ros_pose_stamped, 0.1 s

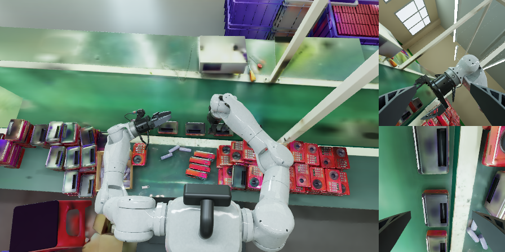R 486 -37 137, 1 16 -99, -100 -1 -1, 89. L 466 162 271, 40 -90 18, -61 -11 79, 89. Camera -10 50 1315, 38 1 -93, 6 -100 1
right_pose: {position: {x: 0.4863, y: -0.0365, z: 0.1372}, orientation: {x: -0.708, y: 0.702, z: 0.053, w: 0.061}}
right_gripper: {position: 0.0886}
left_pose: {position: {x: 0.4656, y: 0.1617, z: 0.2712}, orientation: {x: 0.636, y: -0.072, z: 0.390, w: 0.662}}
left_gripper: {position: 0.0891}

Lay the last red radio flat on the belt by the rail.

finished: true
